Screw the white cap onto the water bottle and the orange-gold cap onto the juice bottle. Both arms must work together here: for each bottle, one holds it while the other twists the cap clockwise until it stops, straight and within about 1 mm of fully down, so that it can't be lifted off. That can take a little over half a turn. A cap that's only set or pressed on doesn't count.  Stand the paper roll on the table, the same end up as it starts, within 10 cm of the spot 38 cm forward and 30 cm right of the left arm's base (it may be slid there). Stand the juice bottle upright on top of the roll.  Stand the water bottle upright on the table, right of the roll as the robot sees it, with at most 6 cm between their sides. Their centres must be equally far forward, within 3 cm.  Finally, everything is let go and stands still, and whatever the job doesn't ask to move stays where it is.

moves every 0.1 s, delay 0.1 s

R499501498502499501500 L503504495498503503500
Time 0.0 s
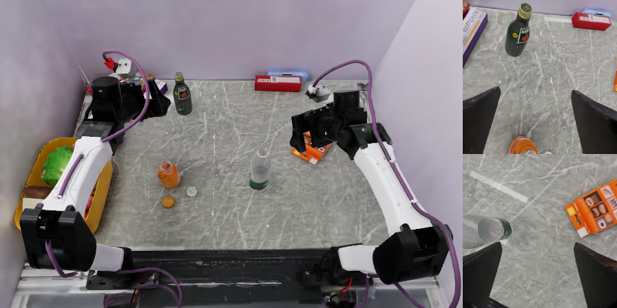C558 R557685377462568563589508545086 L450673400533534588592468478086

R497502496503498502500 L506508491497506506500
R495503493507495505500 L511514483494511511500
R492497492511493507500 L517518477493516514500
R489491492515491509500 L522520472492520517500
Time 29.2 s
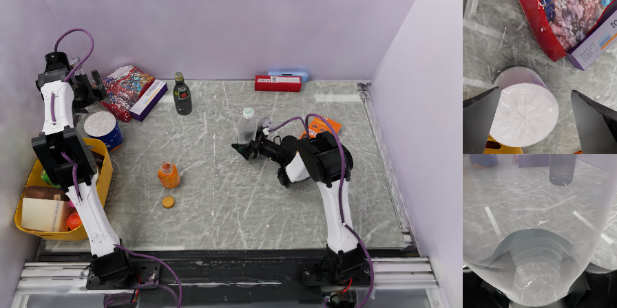C558 R511728403413495549549502587047 L392708425501581559592476531086

L495501504501497497500
L497500501500498497500
L498500501500498497500
L498499501500498497500
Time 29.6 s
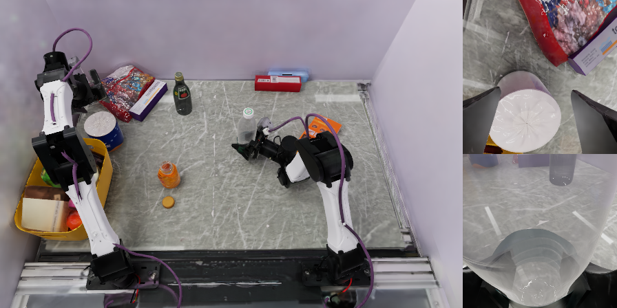C558 R511728403413495549549502587047 L390709426501580560592475532086

L498499501500498497500
L498500501
hold
hold
hold
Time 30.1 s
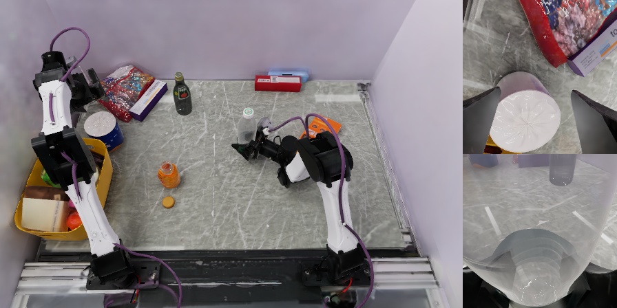C558 R511728403413495549549502587047 L389708427501580560591474533086

hold
hold
hold
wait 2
R500501500500500500514 L494507504499500500500
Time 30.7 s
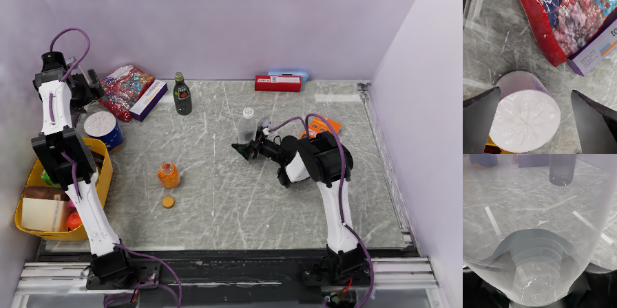C558 R511728403413495549549502587047 L390709426502580560590473534086

R500503500 L488513508498498499500
R500503500500500500540 L488527507495496498500
R500502500500500500529 L491542501491494496500
R503500499500500500520 L497546494488493495500
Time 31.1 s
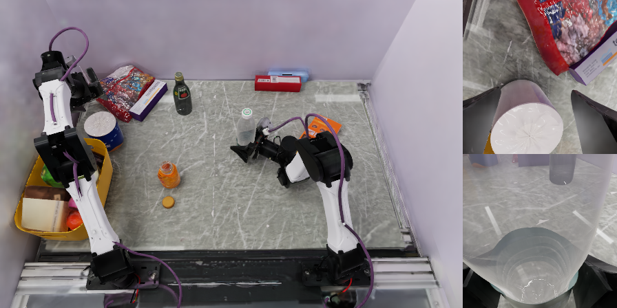C558 R511728403413495549549502587076 L387712430501580560590472535086

R505497497 L500542493488492495500
R516494491 L504528492491493497500
R527490486499501498500 L507516490495495500500
R538485479499501497500 L510506490497493499500
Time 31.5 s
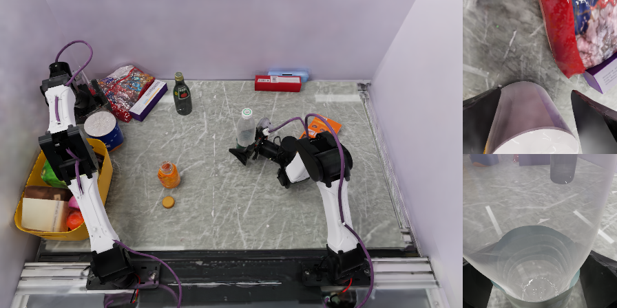C558 R511728403413495549549502587086 L387724428504586551586471542086

R544475478500502497500 L510502489498490497500
R544468478502502497500 L509486495502487498500
R532477482502501497500 L508480496503489499500
R524484474499501496500 L514481496501488497500
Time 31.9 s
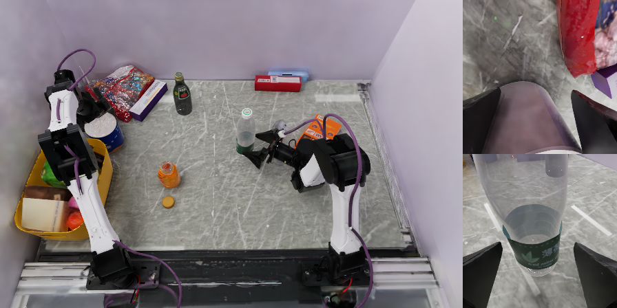C558 R524723397414498552552503586086 L389731425504588547580469552086

R518488466497502495500 L519481498500487496500
R518488458495504494500 L523482497499486495500
R506483459497506494500 L529483493498486494500
R495485462498508494500 L532483490497486494500
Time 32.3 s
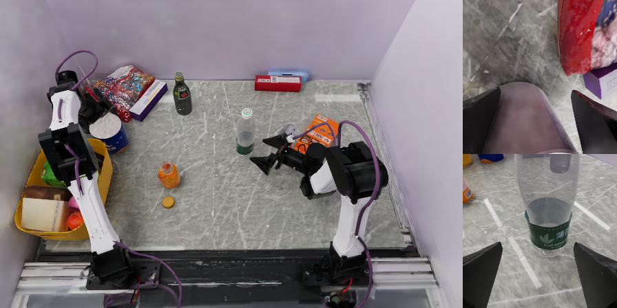C558 R528718387415502553553503585086 L393731424504589545571466561086

R485494462496509494500 L532483489497485494500
R486503469495508494500 L525482492498488496500
R486506476495510494500 L526483491498487496500
R484507480495512494500 L528484489497486496500
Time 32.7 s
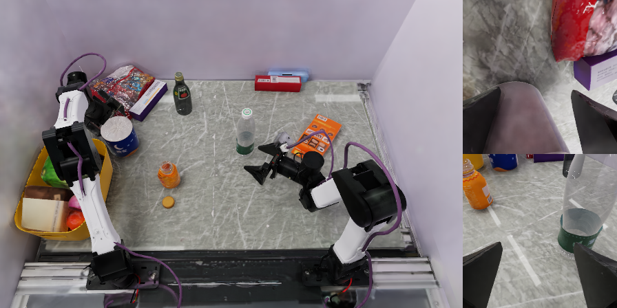C558 R522712376416504554554501584086 L402731422506591542561464570086

R478507477495513494500 L534486485496485495500
R483506480496510495500 L529484489498488497500
R484507488497511496500 L530484489498488497500
R483510495497512496500 L530485489498487496500
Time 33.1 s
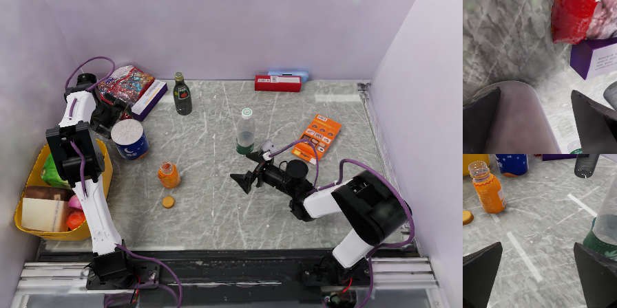C558 R511711368418508557557501582086 L410731419507592537550464579086

R473510495497511496500 L533487485497485496500
R476508496497508497500 L528487487498488497500
R475505502498509498500 L531487487498487497500
R475504503498510499500 L532487487497486497500
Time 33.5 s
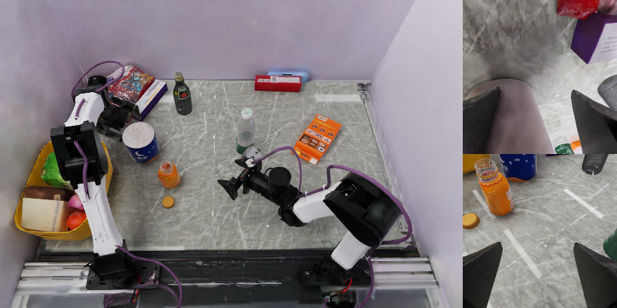C558 R502713365421511560560500580086 L419731416508594534539466585086

R466504501498510499500 L535489483496484496500
R471504498498508499500 L529488485497487498500
R473505499498508499500 L531489486497492499500
R474506501498509499500 L532489489498495500500
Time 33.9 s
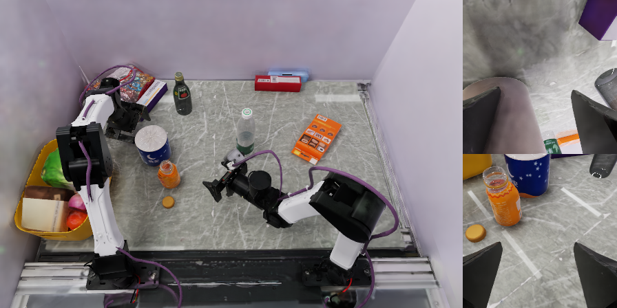C558 R492714363423512563563499578086 L427730413509595531528468590086

R466506501499509500500 L536491487497497501500
R472506498499507500500 L531492486497498501500
R472508498499506500500 L533492484496498501500
R473510501499506500500 L532492482495498501500
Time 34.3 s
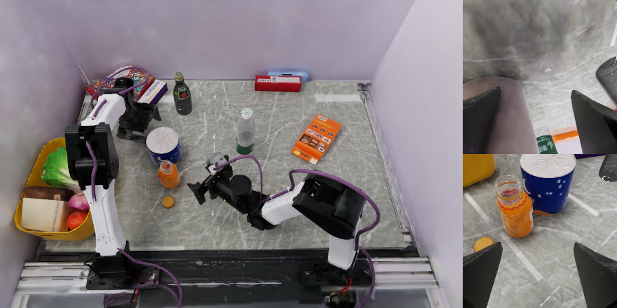C558 R480715362425512565566499575086 L437730413510595529526469592086

R466511502499506500500 L535492480494498501500
R473510500499505500500 L530492481495499501500
R477510497499504500500 L533492480495499501500
R481509499499504500500 L536492480495499501500
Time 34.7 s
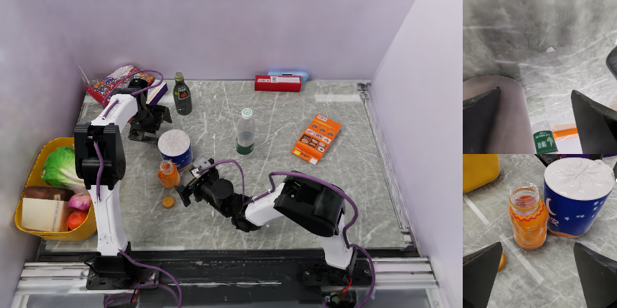C558 R469718361426512567567498574086 L448731411511596525525473593086

R481508501500504501500 L537492480495499501500
R488506502499504500500 L543492479494499501500
R495504501499503500500 L543492480494499501500
R500500501499503500500 L538492482494498501500
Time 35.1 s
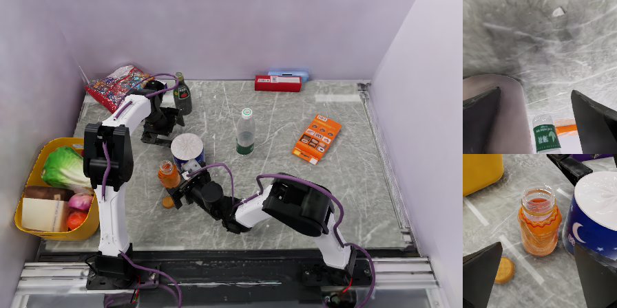C558 R463721361427512568568498573086 L460731407513597521525476594086

R502499503500503501500 L532493485496498502500
R502499502 L525497486496498502500
R502500502 L520501487497498503500
L516501488497498503500
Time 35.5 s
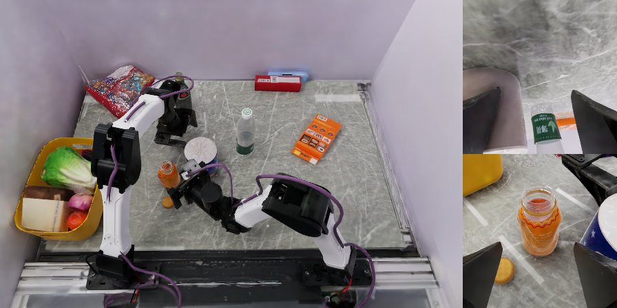C558 R463721361428512568569498573086 L471728405514597519525477594086

L513501490498498503500
L511501490498499503500
L509501491498499503500
L508502491498500504500
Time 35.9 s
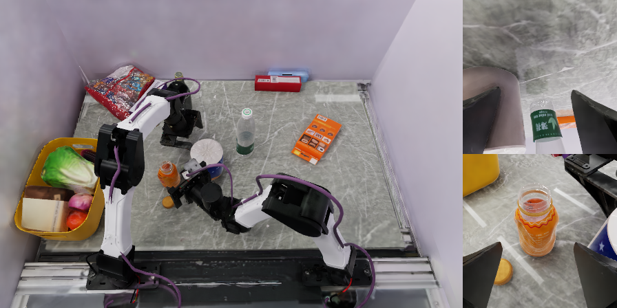C558 R464721362429512570570499571086 L476728403515597519524478595086

L509502491498500504500
L509502491498500504500
L506503491498500504500
L503504491498500504500
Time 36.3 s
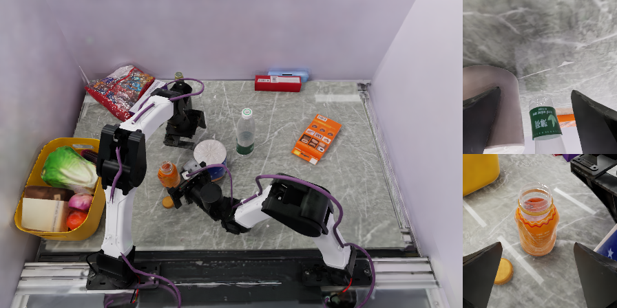C558 R464721362429512570570499571086 L479728403515597519524478595086

L500504492498499504500
L499505492498499504500
L499505492498500504500
L499505492498500504500
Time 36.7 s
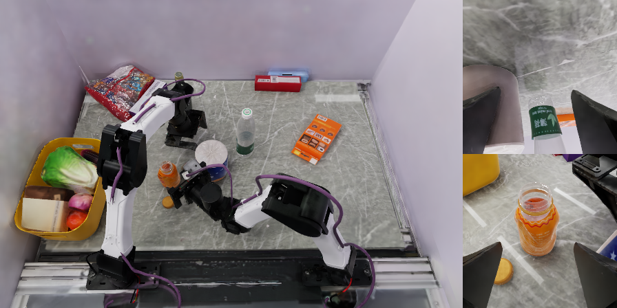C558 R464721362429512570570499571086 L479728403515597519523478595086

L499505492498500504500
L499504493498500503500
L498503494
L497503495
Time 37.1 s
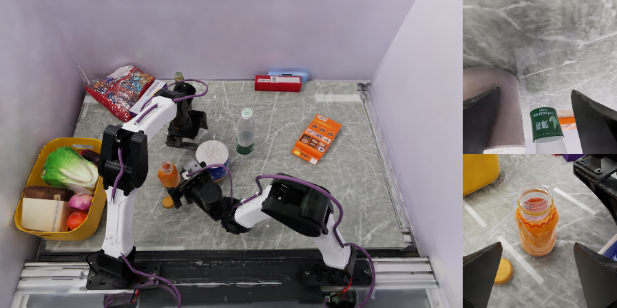C558 R464721362429512570570499571086 L480728402512597519524478595086

L497502496
L498501497
hold
L500497501
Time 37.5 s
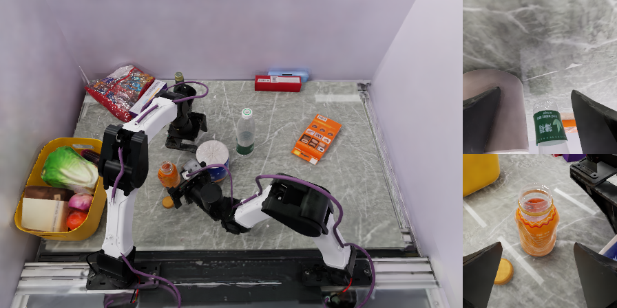C558 R464721362429512570570499571086 L479729401511598517524480595086

L500497501
L500497501
L500497502
L500497501
L500497501
L500497501
L500497501
L500497501
L500498501
L500498501
L500498501
L500498501
R507502497499504500500 L492488500499501500500
R515504494499509499500 L485478499499502501500
R524507491498514499500 L477466499499504502500
R533510490498518499500 L471455502500504502500
R540510491498520499500 L468449502500505502500
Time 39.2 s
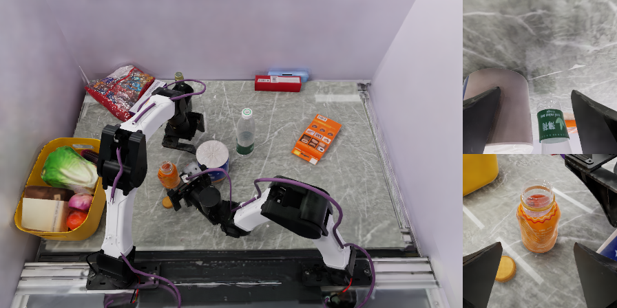C558 R465722359433512573573498568086 L476726400510598514525484595086

R534502497499517500500 L476461500500505502500
R536497502499518501500 L475467492498506502500
R538495505500520502500 L473472485496506503500
R544496504499522502500 L467468484496507503500
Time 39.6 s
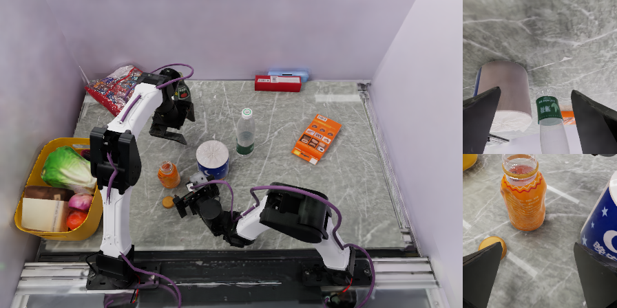C558 R472727357443515581582497558086 L468715401509599514528484595086

R536496502500517501500 L473471490498505502500
R538497506499517501500 L471473485499505502500
R541498511499518501500 L470479477498506503500
R548502513499521500500 L465481471498507503500
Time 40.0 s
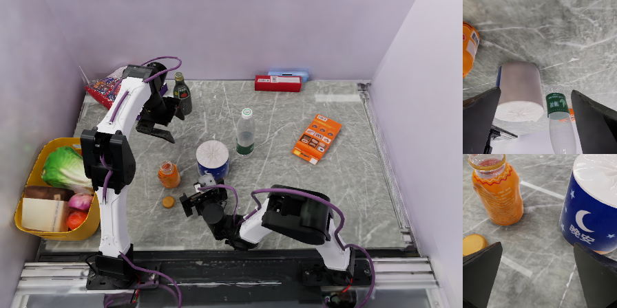C558 R479728357455515588589498546086 L460708398507599511531487594086

R540501510499517500500 L471487476498505503500
R537501517499516499500 L470491475497505503500
R534501524499515499500 L470495474496506503500
R536503531499516498500 L465497469495507504500
